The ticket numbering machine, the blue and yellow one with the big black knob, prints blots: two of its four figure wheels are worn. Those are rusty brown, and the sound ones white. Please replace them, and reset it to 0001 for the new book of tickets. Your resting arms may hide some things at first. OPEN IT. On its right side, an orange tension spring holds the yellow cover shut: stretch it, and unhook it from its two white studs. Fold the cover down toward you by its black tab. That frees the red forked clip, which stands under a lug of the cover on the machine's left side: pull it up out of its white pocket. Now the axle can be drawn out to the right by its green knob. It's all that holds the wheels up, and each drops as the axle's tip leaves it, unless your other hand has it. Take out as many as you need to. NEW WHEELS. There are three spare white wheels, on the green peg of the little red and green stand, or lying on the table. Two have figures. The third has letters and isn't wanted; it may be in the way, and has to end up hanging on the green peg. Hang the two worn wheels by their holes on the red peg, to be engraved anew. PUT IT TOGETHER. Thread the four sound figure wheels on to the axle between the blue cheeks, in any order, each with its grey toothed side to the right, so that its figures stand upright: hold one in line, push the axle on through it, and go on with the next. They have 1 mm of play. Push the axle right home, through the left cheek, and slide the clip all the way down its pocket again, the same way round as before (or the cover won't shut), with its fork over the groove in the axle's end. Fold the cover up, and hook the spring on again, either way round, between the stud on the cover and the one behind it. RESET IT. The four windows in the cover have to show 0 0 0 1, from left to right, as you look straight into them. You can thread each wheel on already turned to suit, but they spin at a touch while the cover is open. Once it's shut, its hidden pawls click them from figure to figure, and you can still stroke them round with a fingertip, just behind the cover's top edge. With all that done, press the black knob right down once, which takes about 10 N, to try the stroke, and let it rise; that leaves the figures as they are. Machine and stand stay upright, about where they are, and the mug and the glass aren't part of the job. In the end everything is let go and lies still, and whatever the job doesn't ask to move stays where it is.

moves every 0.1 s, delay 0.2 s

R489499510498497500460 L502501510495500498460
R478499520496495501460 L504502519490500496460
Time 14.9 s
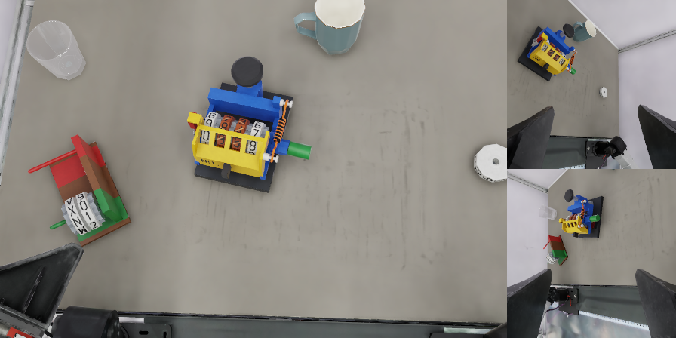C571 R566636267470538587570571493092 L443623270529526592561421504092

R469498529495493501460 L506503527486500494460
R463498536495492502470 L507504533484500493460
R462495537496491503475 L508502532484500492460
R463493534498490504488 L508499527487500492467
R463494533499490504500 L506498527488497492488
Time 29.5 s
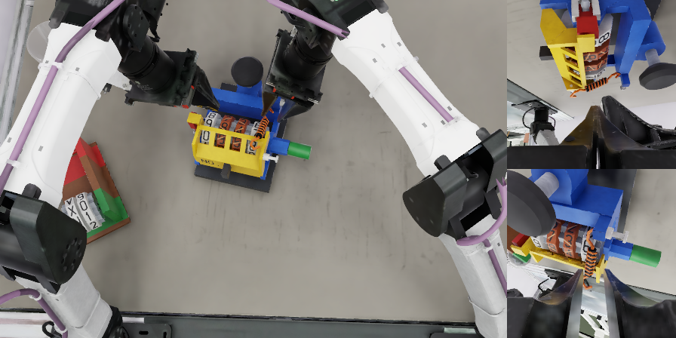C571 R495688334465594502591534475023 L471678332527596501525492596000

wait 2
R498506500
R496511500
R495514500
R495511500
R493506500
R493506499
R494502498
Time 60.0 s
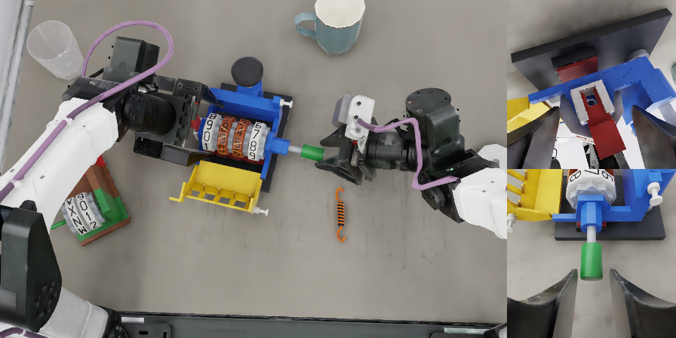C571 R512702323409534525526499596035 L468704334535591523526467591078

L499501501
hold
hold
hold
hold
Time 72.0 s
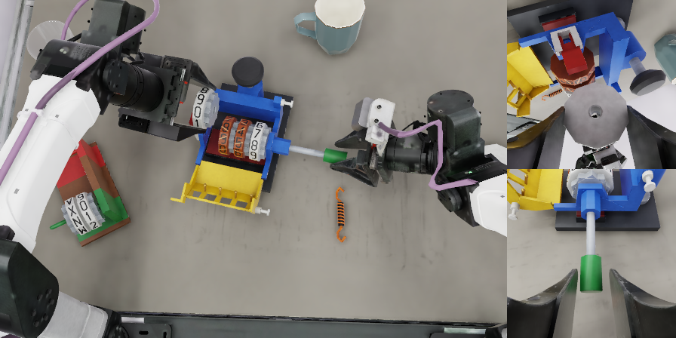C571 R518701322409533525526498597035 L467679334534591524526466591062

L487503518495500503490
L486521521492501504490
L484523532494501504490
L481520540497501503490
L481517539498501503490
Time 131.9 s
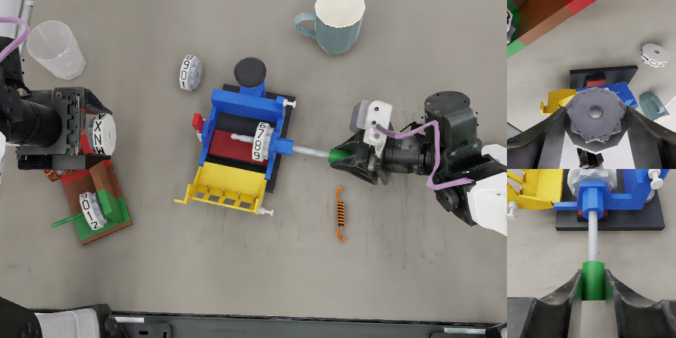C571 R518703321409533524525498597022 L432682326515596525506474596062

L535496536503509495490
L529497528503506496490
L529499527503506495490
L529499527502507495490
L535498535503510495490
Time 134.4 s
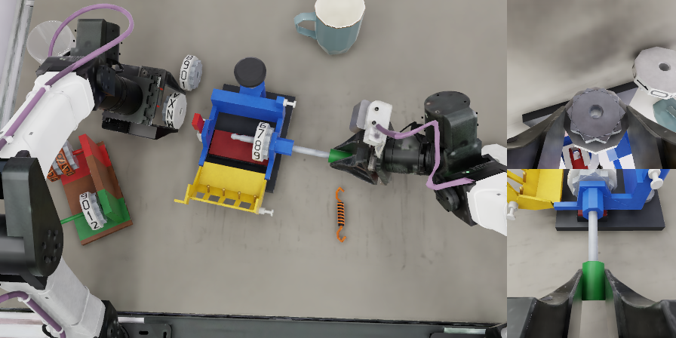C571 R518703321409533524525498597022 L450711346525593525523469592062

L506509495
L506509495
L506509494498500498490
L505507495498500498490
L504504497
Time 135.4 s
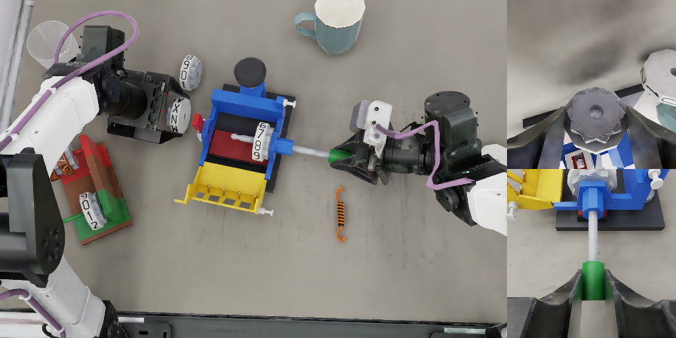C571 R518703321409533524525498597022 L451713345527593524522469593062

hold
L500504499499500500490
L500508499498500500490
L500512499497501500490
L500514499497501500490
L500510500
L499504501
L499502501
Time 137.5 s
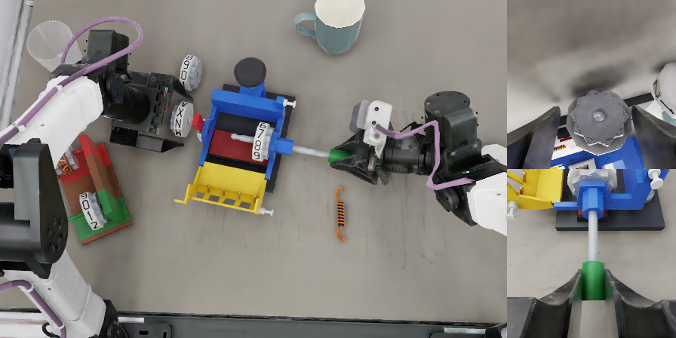C571 R518703321409533524525498597022 L452716343527594518522475594078

L495415496504500500500
L489420485502498501500
L484429472500495501500
L478452459499490502500
L473468454499485502500
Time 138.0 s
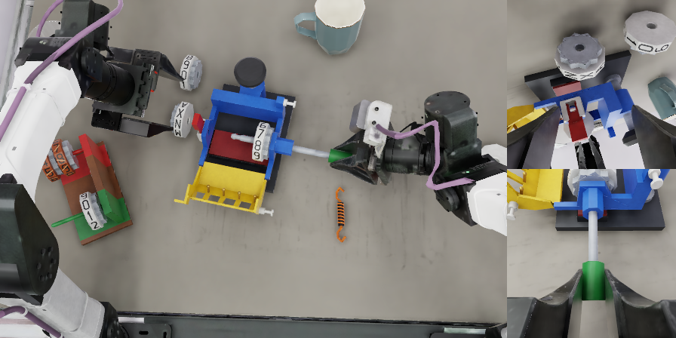C571 R518703321409533524525498597022 L451692341527594523522471593078

L472482455500483502500
L472492455498481502500
L472495458499480502500
L473495461500480502500
L473494460501480503500
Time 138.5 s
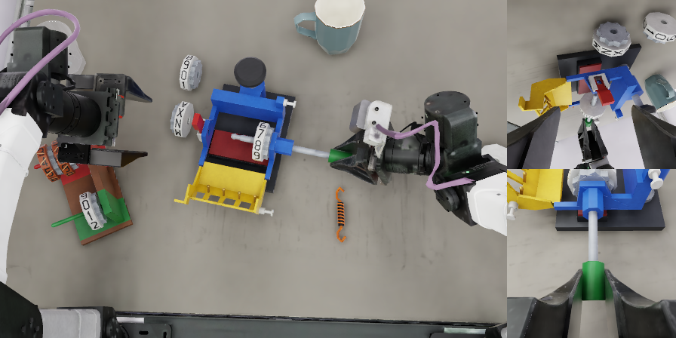C571 R518703321409533524525498597022 L441685325521594527506471596078

L472493460501480503500
L473495461500480503500
L472497459499480502500
L474499460499481502500
L477500462499483501500
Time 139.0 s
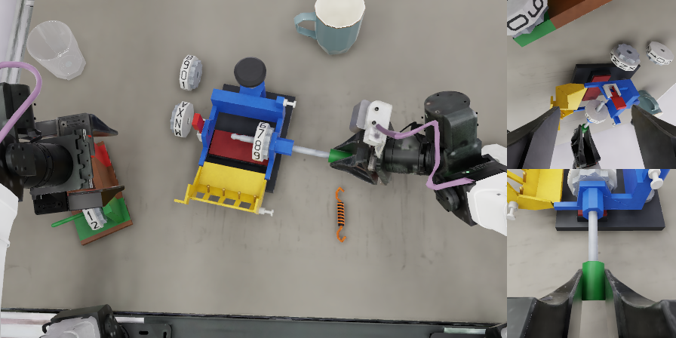C571 R518703321409533524525498597022 L431684312511594533486468594078

L483500469498486501500
L488505476498490501500
L492510481498493500500
L493513483498494500500
L493510487499495501500
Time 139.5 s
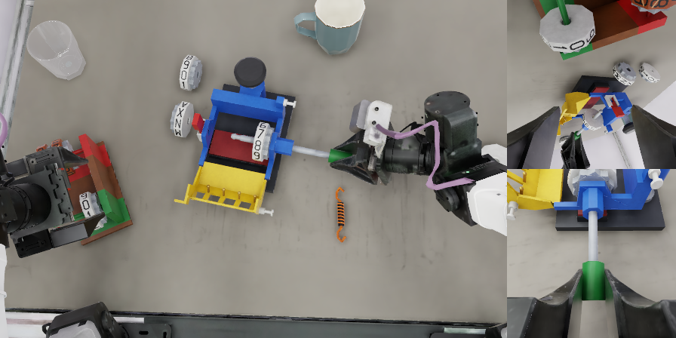C571 R518703321409533524525498597022 L425685302505594535471468590078

L494506491500497501500
L495505493501497501500
L494505493501498501500
L494505494502498502500
L494503495502498502500
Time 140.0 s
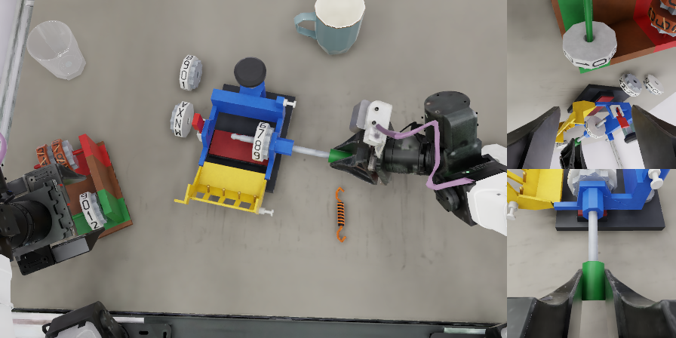C571 R518703321409533524525498597022 L423689297503595532466471589078

L496501498
L497499499
L497498500
L497498500
L497498500
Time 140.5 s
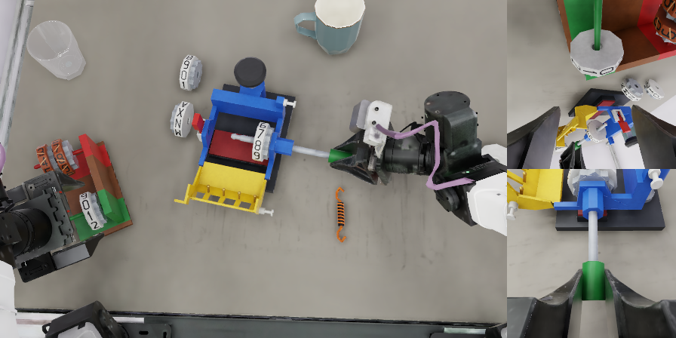C571 R518703321409533524525498597022 L422691296502594533465470589078

L497498500
L498498500
hold
hold
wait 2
L494514504496500500500
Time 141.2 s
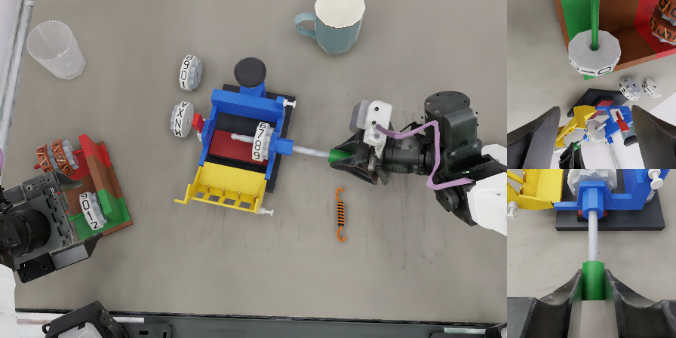C571 R518703321409533524525498597022 L422690296501594534465468588078

L490525508492500499500
L490526508492500499500
L491527509494501499500
L492523508
L493519507
L494518507
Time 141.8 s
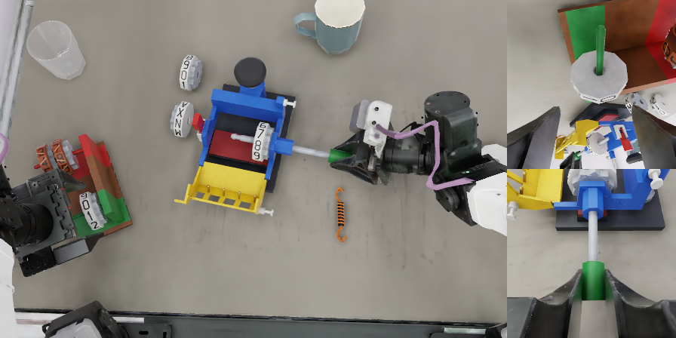C571 R518703321409533524525498597022 L419699298503597526465477591078

L495515507
L497509506
L497507505
L498507504
L498510503
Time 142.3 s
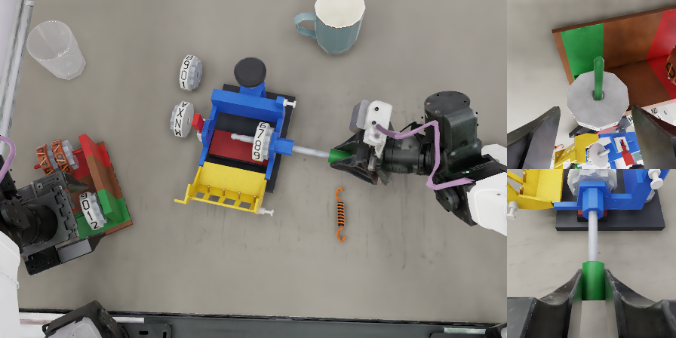C571 R518703321409533524525498597022 L418705300502596527466475591078

L498511502
L498510503
L498508502
L499505502
L500502501
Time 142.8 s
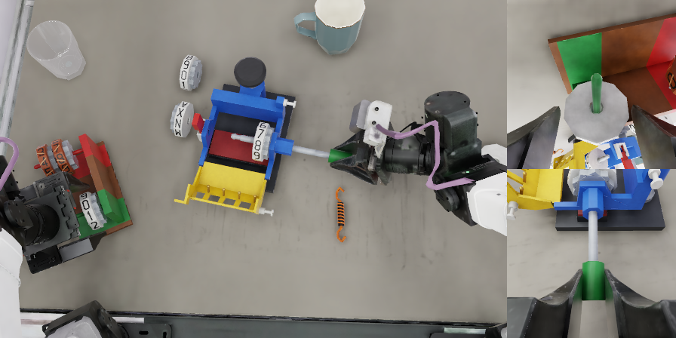C571 R518703321409533524525498597022 L417708300502596527466475591078

hold
hold
hold
hold
hold
hold
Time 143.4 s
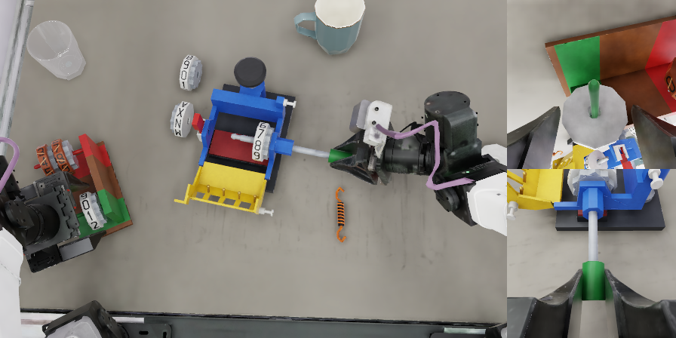C571 R518703321409533524525498597022 L417709301502596528466475590078

hold
hold
L501500500500500500491
L501500500500500500491
L500500500500499500482
L500500500500499500482
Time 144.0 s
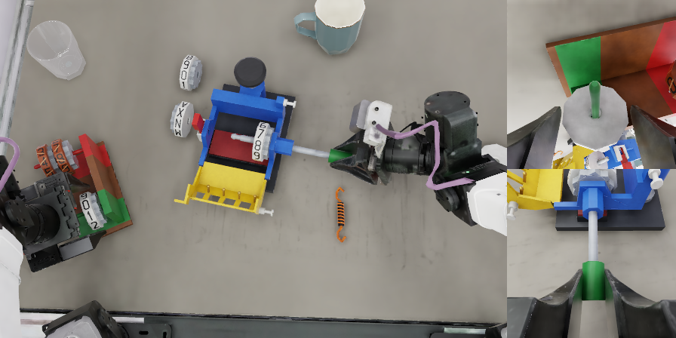C571 R518703321409533524525498597022 L417709301502596527466475591070

L500500500500499500482
L500500500500499500482
L500500500500499500491
L500500500500499500491
L496499498500499500491
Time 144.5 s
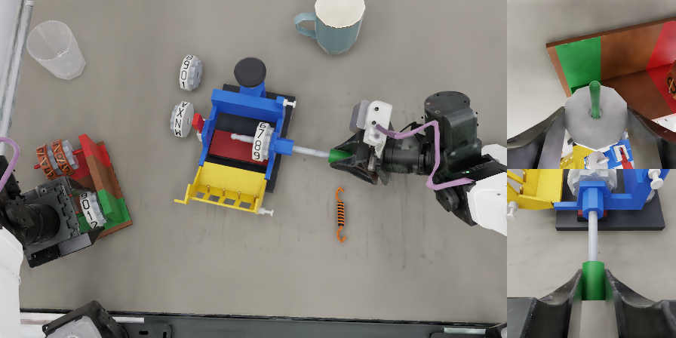C571 R518703321409533524525498597022 L417709301502596527466475591062

L493498497
L484497493
L476496489
L468495485
L464495484499504502490
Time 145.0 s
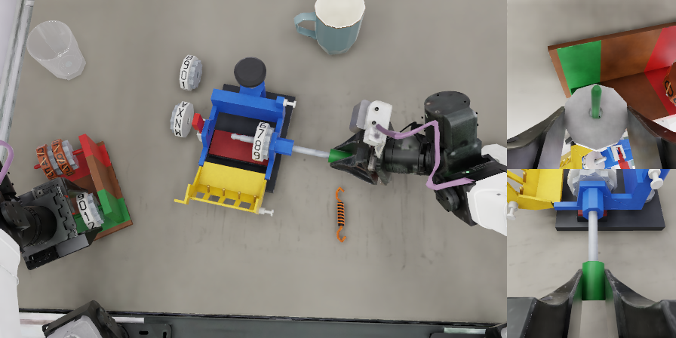C571 R518703321409533524525498597022 L414708299503596528462475589062

L462494483499506503490
L461494483499507504490
L460494483499507505490
L460494482499507505490
L471495488499507505490
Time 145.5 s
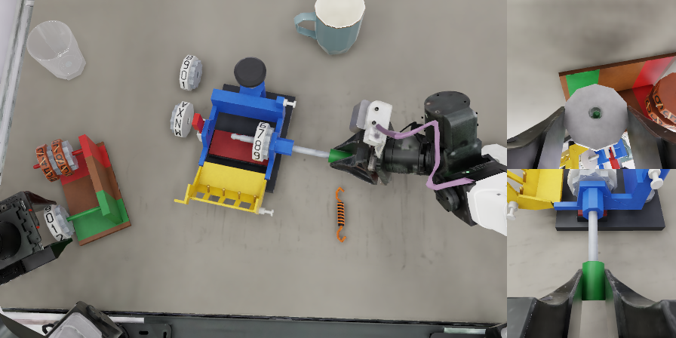C571 R518703321409533524525498597022 L401707294505596529459476588062

L481495493499507505490
L492494500500507504490
L494492503501506503490
L494492504502504503490
L494492504502504503490
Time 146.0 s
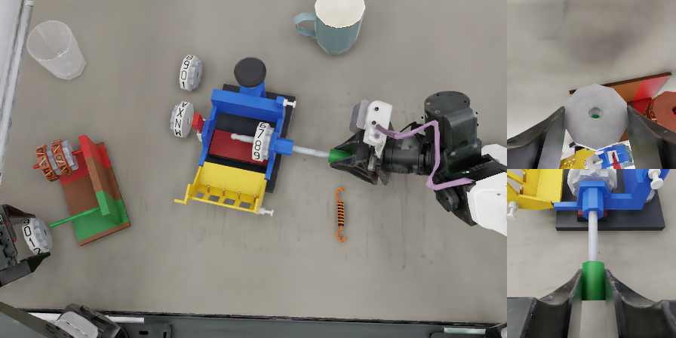C571 R518703321409533524525498597022 L395708290503597526461477589062

L496478504501503502490
L498466502
L502447502
L509437501
L517430500
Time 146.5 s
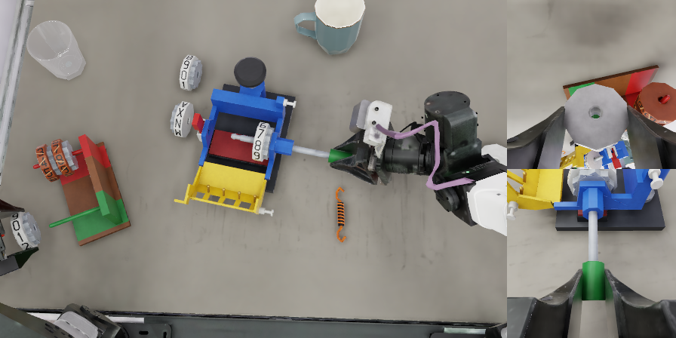C571 R518703321409533524525498597022 L391699292500596528465474590062

L523428500499500497490
L536451504498502495490
L546474508497504493490
L553493512497507492490
L538497509498503494490
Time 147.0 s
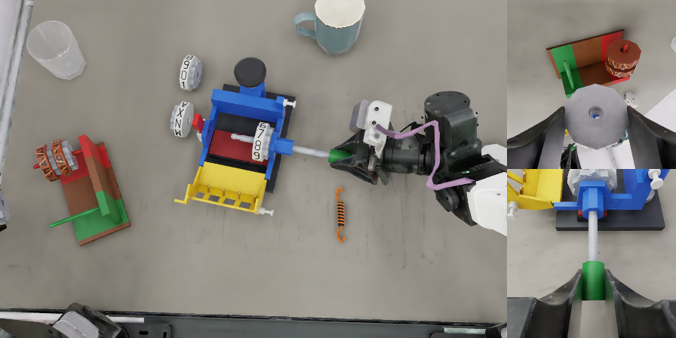C571 R518703321409533524525498597022 L396675296500595530472471592062

L533498511499502496490
L533499514500502497490
L540500520501505497490
L531500516501502498490
L528501517501501498490
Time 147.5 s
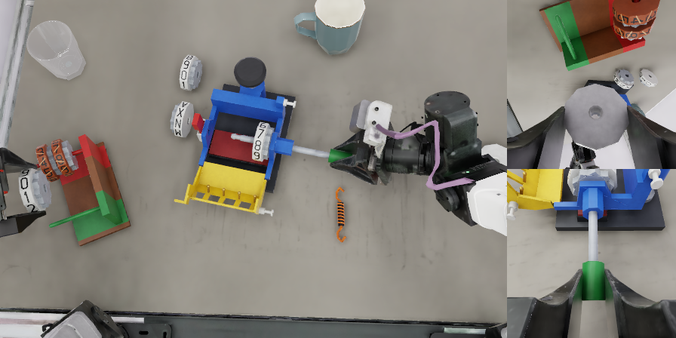C571 R518703321409533524525498597022 L413674301509596527484475595062

L529501519502501498490
L536501523502504498490
L528502520502502498490
L526502522502501498490
L527502525502502498490
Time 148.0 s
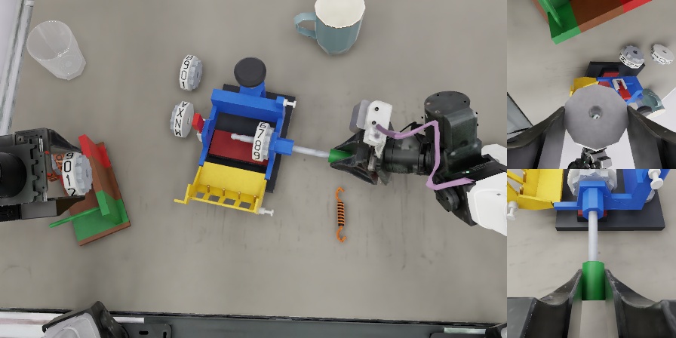C571 R518703321409533524525498597022 L427674307514595526494474597062

L535501529503505498490
L528499525503503499490
L527497526504502499490
L529496527504502499490
L536497530504504498490
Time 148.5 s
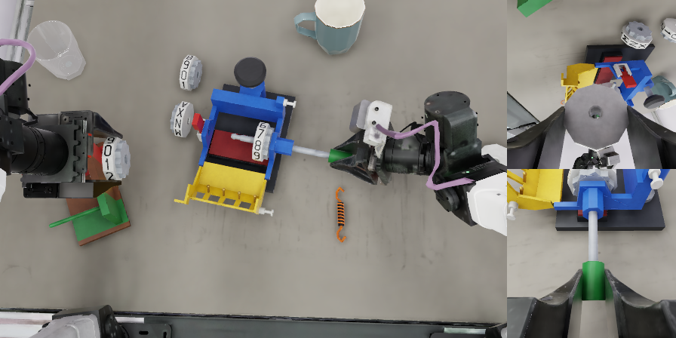C571 R518703321409533524525498597022 L438675313518595524503475597062

L528498526504503498490
L528498526504502498490
L530496527504503498490
L539496530504506497490
L531497525504504497490
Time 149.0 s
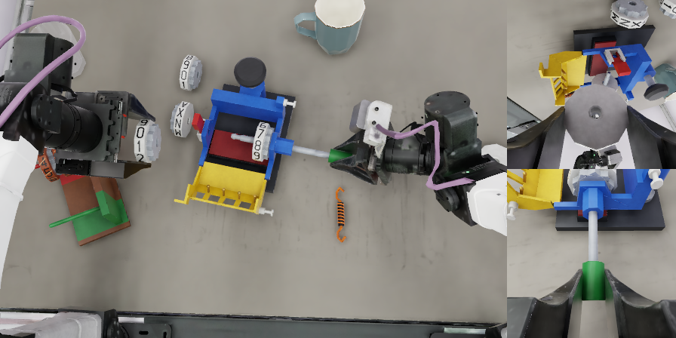C571 R518703321409533524525498597022 L450675320521595523512474596062

L530499524504504497490
L529497523504504497490
L533496525504505497490
L532497524503505497490
L523498518503502497490
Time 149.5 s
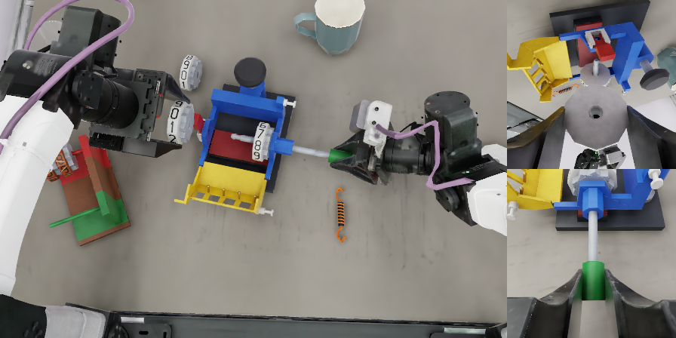C571 R518703321409533524525498597022 L462676327525594522522472594062

L515502513503500497490
L511506509503499497490
L509509508502499497490
L509512506
L508516504
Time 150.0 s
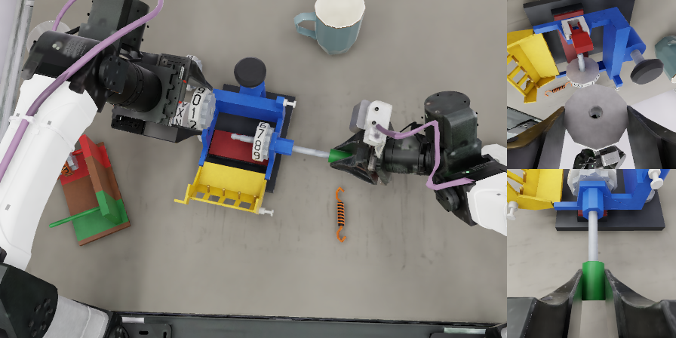C571 R518703321409533524525498597022 L468676332527593524525469592062

L508517503
L508517502
L508516502
L507513502
L506510502
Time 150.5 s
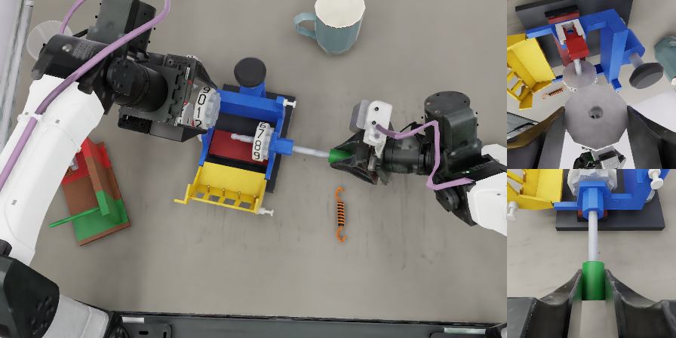C571 R518703321409533524525498597022 L469680332527593524525469592062

L505509501
L505508500
L505508500
L505508499
L504507499
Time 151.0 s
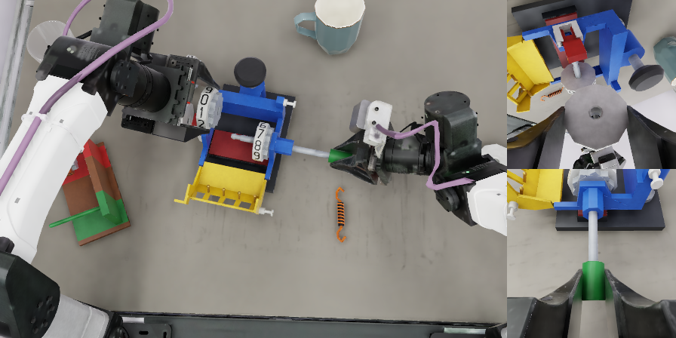C571 R518703321409533524525498597022 L469680333527593525525468592062

L502504500
hold
hold
hold
hold
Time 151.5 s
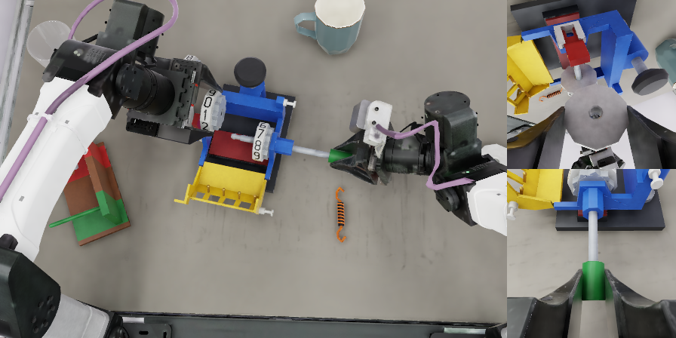C571 R518703321409533524525498597022 L470682333528593524523469592062

hold
L499515500
L499530500
L499529500
L499528502
L500522507504500500490
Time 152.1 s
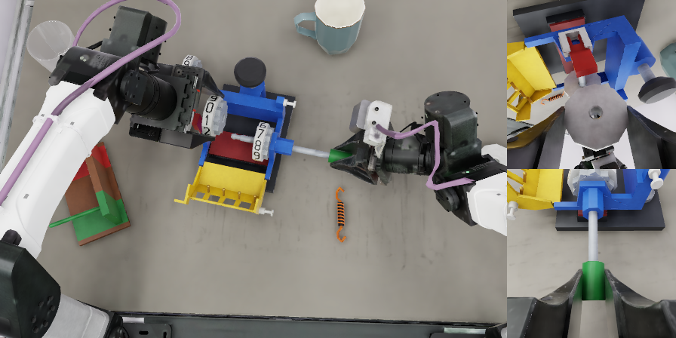C571 R518703321409533524525498597022 L470690331527594521523473593062

L500523506504500500490
L500518506504500500490
L500514507504499500490
L500512507503499500490
L500512505
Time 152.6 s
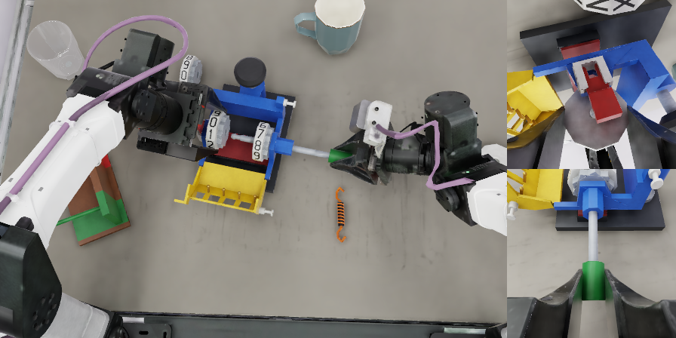C571 R518703321409533524525498597022 L470698331528593522523471593062

L499511504
L499510503
L500508503
L501509503
L501510502
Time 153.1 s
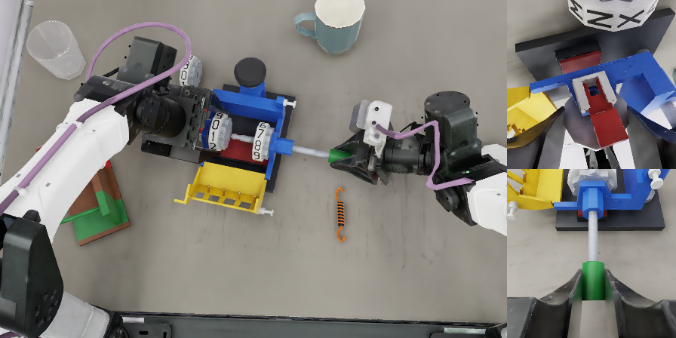C571 R518703321409533524525498597022 L471702332528593523523470593062

L501508501
L500504501
hold
hold
hold
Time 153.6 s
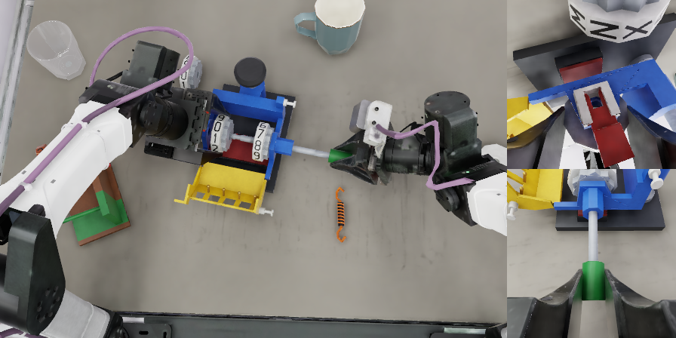C571 R518703321409533524525498597022 L471704332528593524522470593062

hold
L503501499
L506501498
L511501497
L513500497
L515500497
L516500496
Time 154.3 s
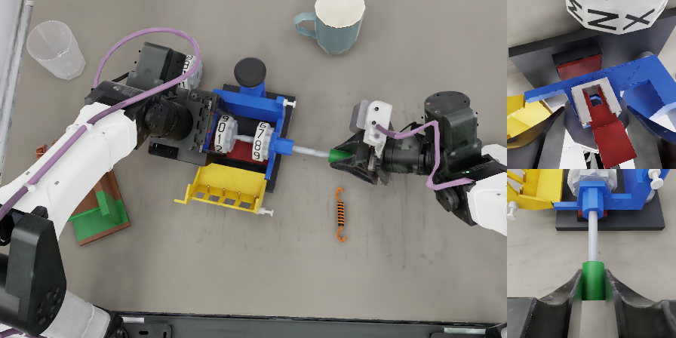C571 R518703321409533524525498597022 L473705332528593524523469592062

L514500497
L508500498
L507500499
L506500499
L508500498
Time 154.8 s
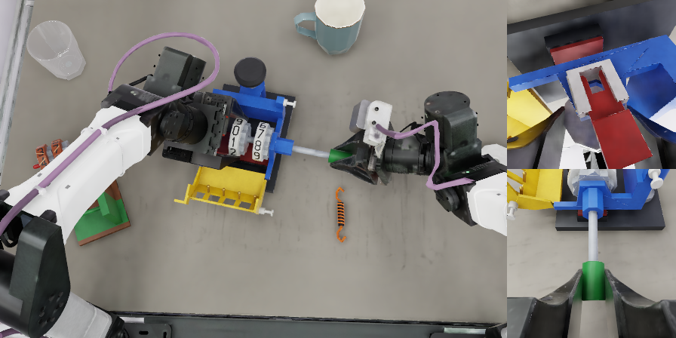C571 R518703321409534524525498597022 L478705331528593525523469592062

L509499498
L509499498
L506499499
L503499499
hold
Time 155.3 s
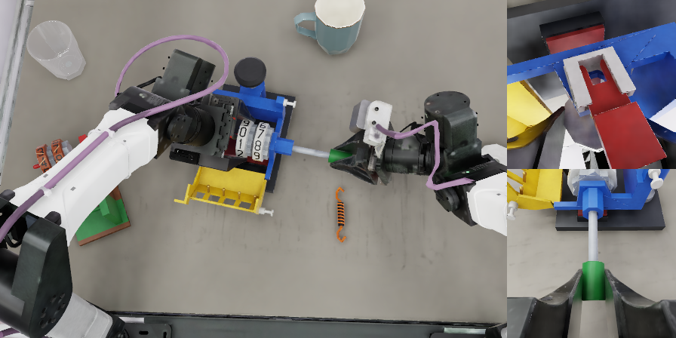C571 R518703321409534524525498597022 L482705330528593525522468592062

hold
hold
hold
hold
hold
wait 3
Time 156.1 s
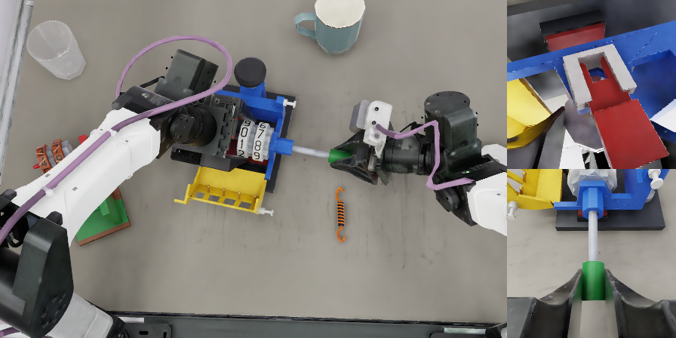C571 R518703321409534524525498597022 L482705330527593525522469592062

hold
R500500500500500500518 L500499500501501500517
R500500500500500500518 L500499500501501500517
R501500500500500500514 L500499500501501500515
hold
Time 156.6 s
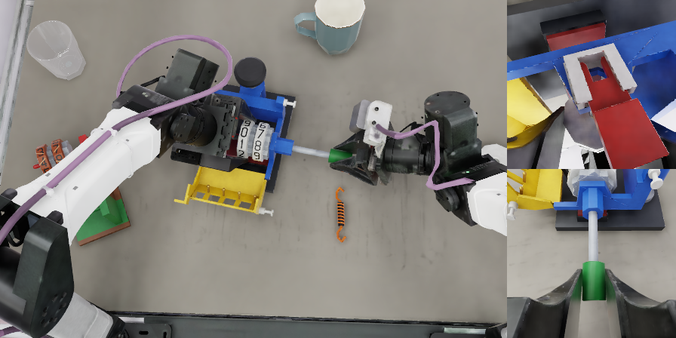C571 R518703322409533524525498597038 L482705329527593524523469592077

L498499502
L498499502
L498499502
R514496496 L497487498
R528492493 L497474494
R529492492 L497472493
R537482495501503501500 L497454493
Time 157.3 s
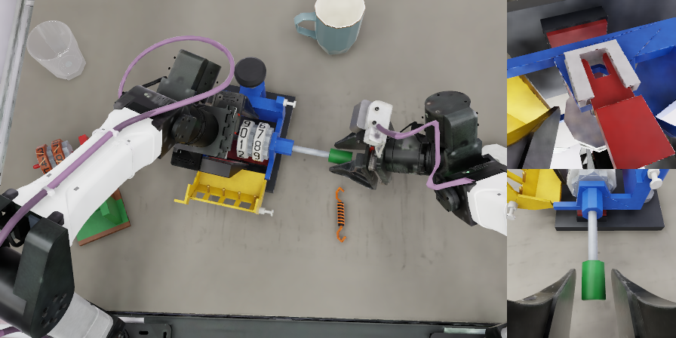C571 R520702322409534526526498596039 L482705329527594523523471593078

R539478498501506501500 L497443493
R544475503502510501500 L503446496503503500508
R542472505503511501500 L507455498505506501508
R535475503502510501500 L511469497505509503506
R533476502501510501500 L514480497506513504500
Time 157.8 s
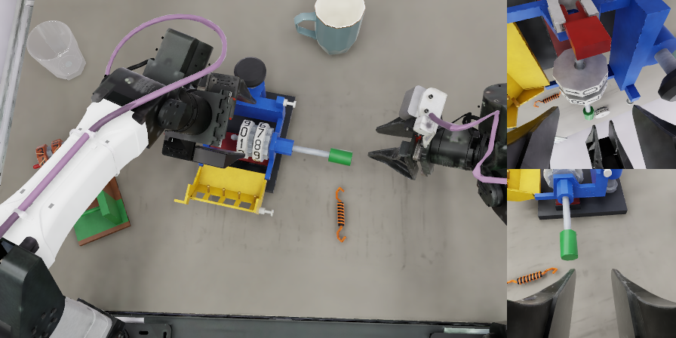C571 R536692325413531539539492592039 L483687330529592527524465591085

R534473503502511501500 L517483502508514505500
R534469504503512502500 L518488507509515505500
R535466503504512502500 L519491508510515506500
R535465501504513502500 L520492509511515506500
R535466499503513502500 L520490509512515506500
